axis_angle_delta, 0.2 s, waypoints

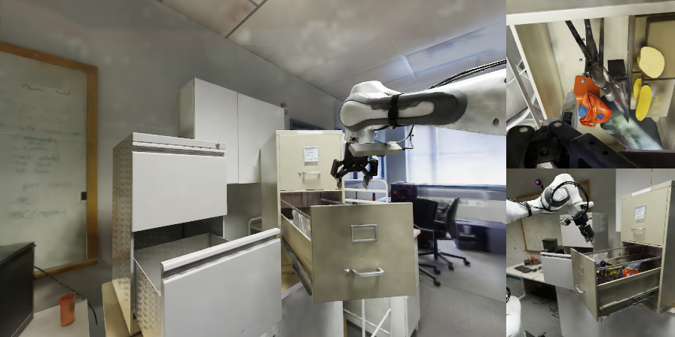R 398 -187 468, 27 -23 -93, 62 79 -1, 89. Camera 46 516 538, 80 -59 3, -59 -80 -2

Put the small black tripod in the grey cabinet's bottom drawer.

position: 0.9 -0.8 0.1; rotation: -0.10 -0.53 -0.84 2.4
